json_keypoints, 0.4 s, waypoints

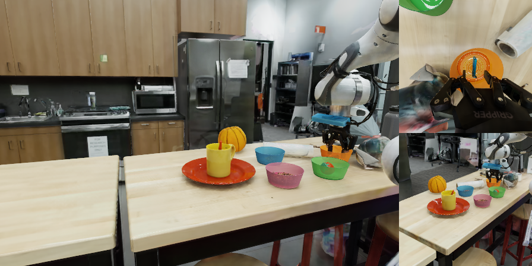R 394 -395 23, 0 0 -100, 99 -17 0, 56. Camera -53 635 337, 79 -57 -22, -59 -81 -1
{"arm": {"points": [393.4, -394.2, 142.7, 356.3, -388.2, 22.6, 431.5, -400.9, 22.9]}}

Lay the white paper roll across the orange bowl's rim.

{"arm": {"points": [419.8, -373.9, 206.7, 383.1, -363.6, 86.8, 455.8, -384.4, 86.6]}}
